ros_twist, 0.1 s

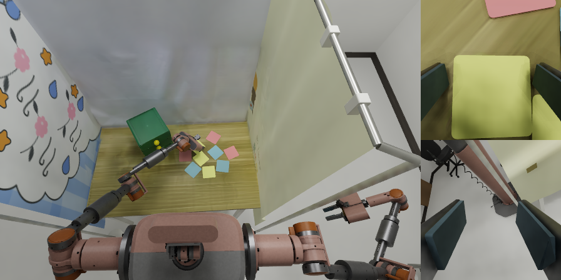R 153 -638 229, -18 80 -58, 83 -20 -53, 44. L 632 -11 20, 29 -38 -88, -73 -69 6, 78. Camera -8 -49 1373, 44 -3 -90, -2 -100 2

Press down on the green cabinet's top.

right_twist: {linear: {x: 0.000, y: 0.000, z: 0.000}, angular: {x: 0.00, y: 0.00, z: 0.00}}
right_gripper: {position: 0.043}
left_twist: {linear: {x: -0.012, y: -0.008, z: -0.013}, angular: {x: 0.00, y: 0.00, z: 0.00}}
left_gripper: {position: 0.078}
